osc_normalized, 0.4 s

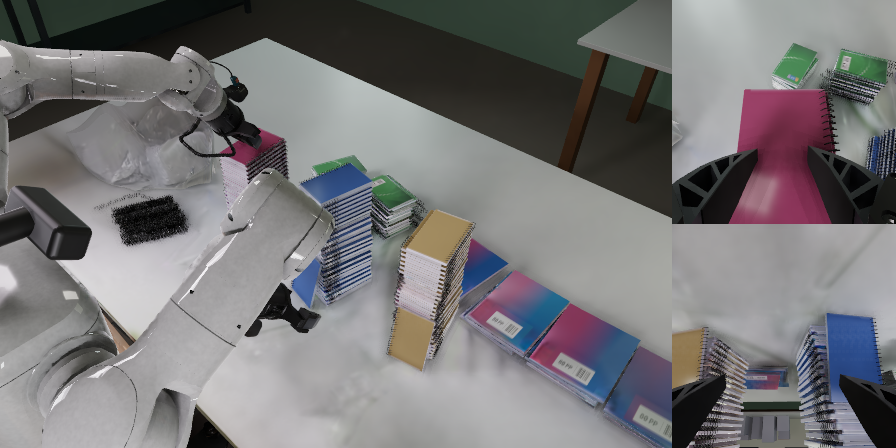R 440 -14 140, 71 -4 -71, 5 100 -1, 89. L 591 311 302, 56 7 -83, 13 -99 0, 51. Camera -70 -608 1038, 54 52 -66, 70 -72 -1

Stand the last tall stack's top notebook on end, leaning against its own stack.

[0.000, 0.000, 0.000, 0.000, 0.000, 0.000, -1.00, 0.002, -0.002, -0.017, 0.000, 0.000, 0.000, -0.12]
